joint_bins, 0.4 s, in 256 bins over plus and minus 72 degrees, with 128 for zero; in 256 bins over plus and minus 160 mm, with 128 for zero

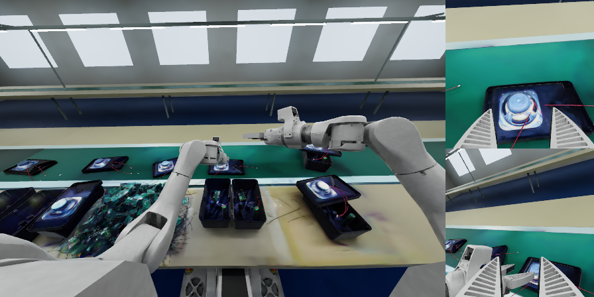R joints -60 -49 3 -131 103 -56 -30, 428 -86 346, 70 57 -42, 46 -82 -35, 52. L joints 50 2 18 -104 -46 70 46, 530 58 133, 72 -9 -69, -10 -100 2, 80. Base. Camera -116 28 654, 83 2 -56, 1 -100 -2

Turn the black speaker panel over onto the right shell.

128 128 128 128 128 128 128 115 127 131 131 129 123 127 133 174 128 128 128
